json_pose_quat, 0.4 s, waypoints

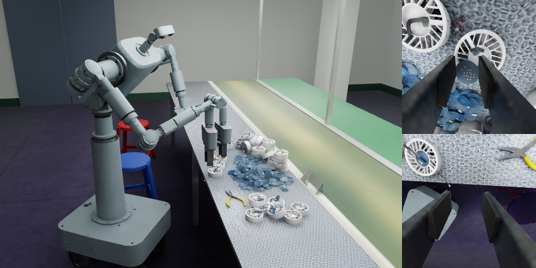R 481 -139 135, 0 0 -100, 52 -85 0, 43. L 461 160 52, 1 1 -100, -63 78 0, 29. Camera 999 -1675 866, -32 88 -34, 94 34 0
{"right": {"position": [0.481, -0.139, 0.135], "rotation": [0.000, 0.963, 0.271, 0.001], "gripper": 0.043}, "left": {"position": [0.461, 0.160, 0.052], "rotation": [0.005, -0.334, 0.943, 0.002], "gripper": 0.029}}

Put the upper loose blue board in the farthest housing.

{"right": {"rotation": [0.000, 0.963, 0.270, 0.001]}, "left": {"position": [0.438, 0.164, 0.047], "rotation": [0.004, -0.334, 0.943, 0.001], "gripper": 0.024}}
